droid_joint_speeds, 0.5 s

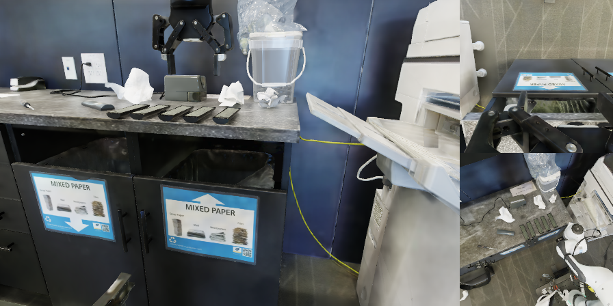R joints 8 2 -18 -129 1 131 -9, 520 -90 124, 0 0 -100, 2 100 0, 88. Camera 26 -262 149, 92 19 -33, 20 -98 1

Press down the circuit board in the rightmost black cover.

[0.00, 0.00, 0.00, 0.00, 0.00, 0.00, 0.00, 0.01]
